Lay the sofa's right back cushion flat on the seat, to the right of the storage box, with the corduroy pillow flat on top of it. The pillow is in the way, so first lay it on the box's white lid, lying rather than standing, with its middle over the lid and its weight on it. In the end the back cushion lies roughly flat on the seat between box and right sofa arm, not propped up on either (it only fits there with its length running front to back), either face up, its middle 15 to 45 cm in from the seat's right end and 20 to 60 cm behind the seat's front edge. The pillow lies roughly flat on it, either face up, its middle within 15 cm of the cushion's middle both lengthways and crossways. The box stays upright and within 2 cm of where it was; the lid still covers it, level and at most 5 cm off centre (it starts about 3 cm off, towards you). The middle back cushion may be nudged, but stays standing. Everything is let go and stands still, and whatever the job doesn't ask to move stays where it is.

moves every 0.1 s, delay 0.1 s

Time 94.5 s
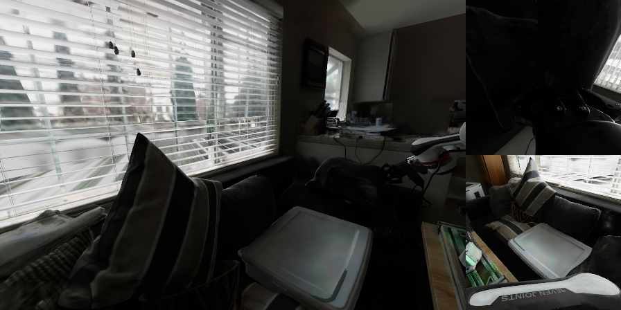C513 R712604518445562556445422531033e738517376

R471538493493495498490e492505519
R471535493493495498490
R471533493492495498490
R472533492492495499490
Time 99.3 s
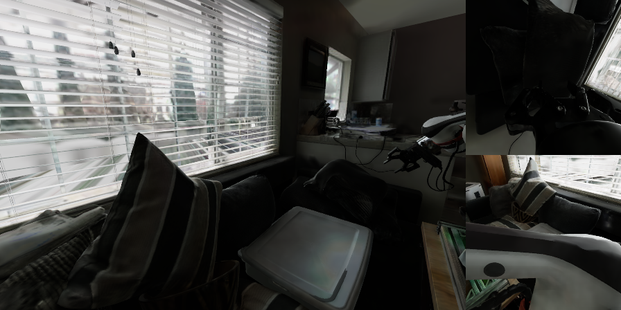C513 R718581507452574547433435535066e736492367

R519486477490501489500
R513501483493501493500
R510507488495501497500
R510509491497502498500
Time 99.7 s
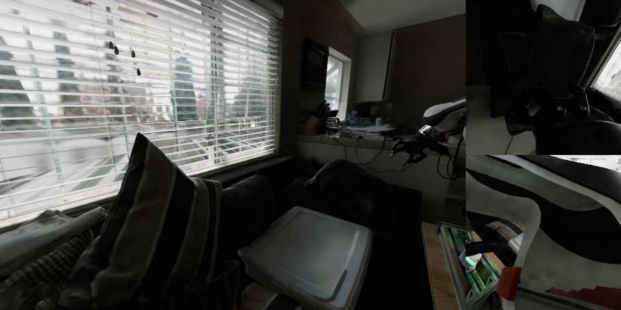C513 R721573502459581541427444539066e732480365

R511509492497502498500
R511506494498502498500
R507502497
R504500499
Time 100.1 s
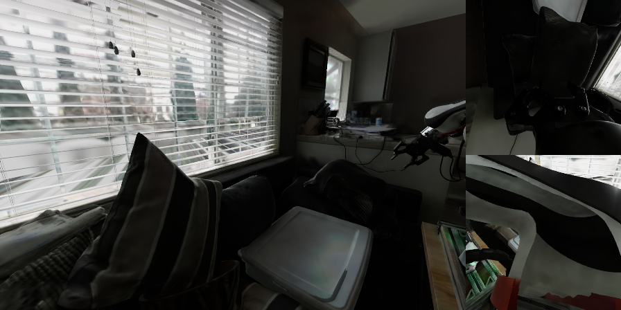C513 R723575500460582541428444541066e732480365

R502499500
hold
hold
hold
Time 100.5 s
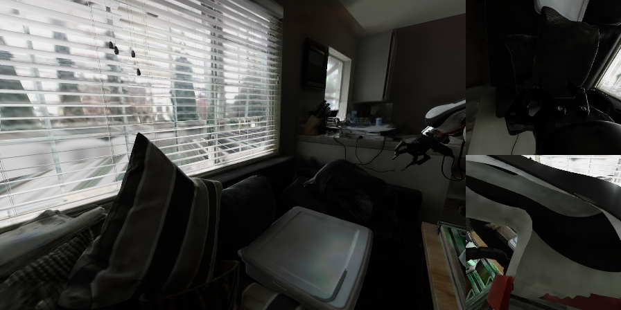C513 R724575500461583540427446542066e731479365

hold
hold
hold
hold
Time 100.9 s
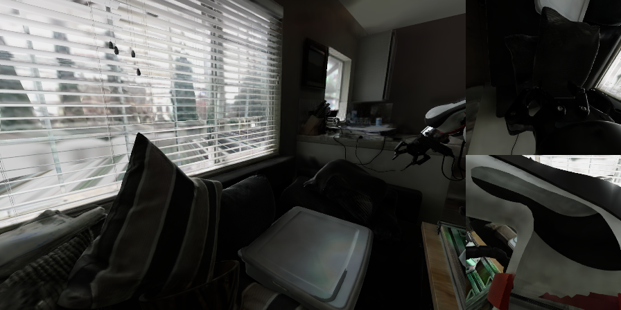C513 R724575500462583540427446542066e731479365

R500500502
R500500502
R500500502
R500500502
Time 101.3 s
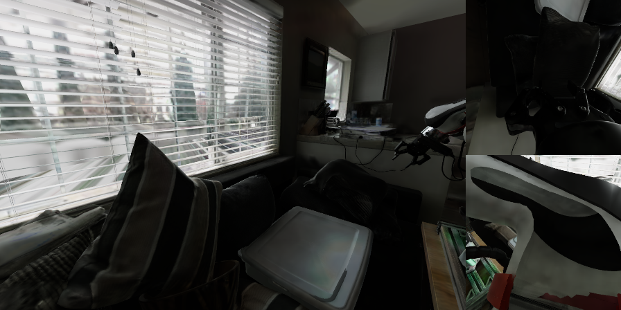C513 R724575500462583540427446542066e731479365

R500500502
R500500502
hold
hold
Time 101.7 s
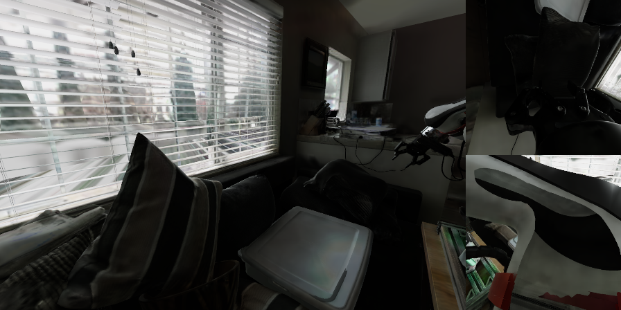C513 R723575500462583540427446542066e731479365

hold
hold
hold
hold
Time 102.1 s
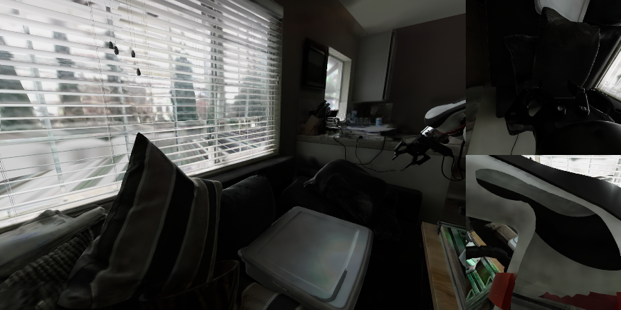C513 R723575500461583540427446542066e731479365

done
